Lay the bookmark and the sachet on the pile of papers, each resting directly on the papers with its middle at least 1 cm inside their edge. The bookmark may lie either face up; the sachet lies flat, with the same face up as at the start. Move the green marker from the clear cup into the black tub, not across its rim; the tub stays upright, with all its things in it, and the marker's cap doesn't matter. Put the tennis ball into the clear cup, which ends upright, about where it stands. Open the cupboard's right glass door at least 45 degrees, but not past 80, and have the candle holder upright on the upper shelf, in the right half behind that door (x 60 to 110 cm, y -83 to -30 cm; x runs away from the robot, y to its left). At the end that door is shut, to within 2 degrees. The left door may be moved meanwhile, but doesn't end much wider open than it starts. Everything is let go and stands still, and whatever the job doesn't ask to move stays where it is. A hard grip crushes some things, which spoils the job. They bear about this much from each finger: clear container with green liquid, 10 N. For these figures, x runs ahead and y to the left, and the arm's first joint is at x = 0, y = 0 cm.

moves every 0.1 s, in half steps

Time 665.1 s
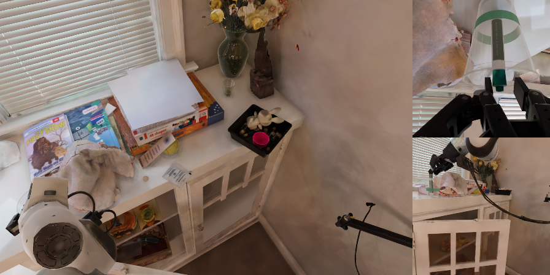C551 R391663324438562548439501420032e517594229

R467522523
R474514517
R482506514
R487502511
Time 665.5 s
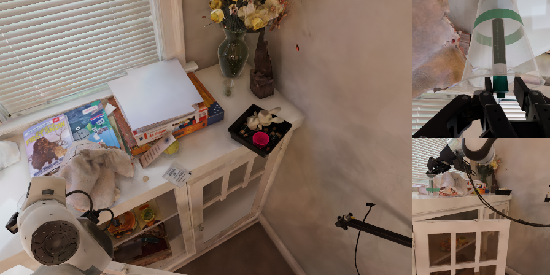C551 R388665326438562548440501420032e514597231

R489502509
R491504507
R493506505
R496506504
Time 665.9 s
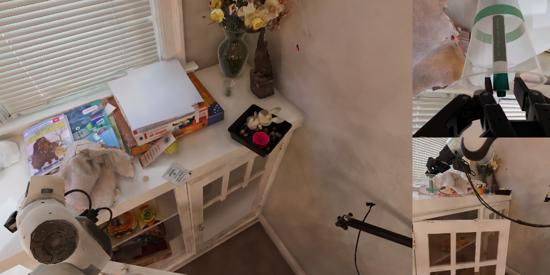C551 R387665326438561548440501420032e514598231

R498504502498500500468
R500502502498500500468
R500500500498500500470
R502500498498498500480
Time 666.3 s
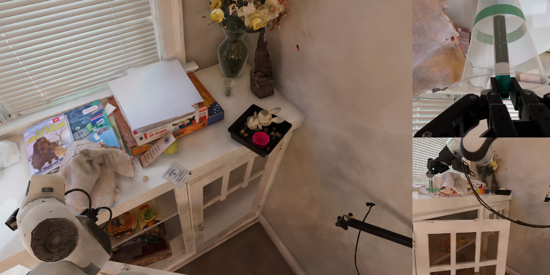C551 R387665327437562548439500420019e513598232

R502500498498498500482
R502500498500498500482
R502500498500498498482
hold
